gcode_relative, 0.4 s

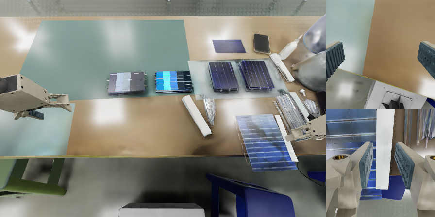R 530 -481 39, 0 0 -100, 0 -100 0, 25. L 580 338 134, 16 6 -98, 34 -94 0, 76. Base. Head 0 62. Camera 382 0 542, 47 0 -88, 0 -100 1

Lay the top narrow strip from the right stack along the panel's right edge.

T1 G91 G1 X3.1 Y-0.5 Z-1.4 A0.0 B0.0 C-0.1 S25.6
